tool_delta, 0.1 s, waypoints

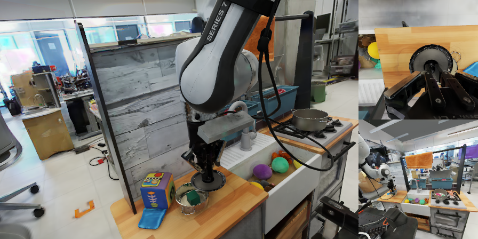R 31 327 443, 1 100 -2, -84 0 -54, 16. Camera 538, -5 33 94, 99 14 0

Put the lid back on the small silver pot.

R468534515500499503484
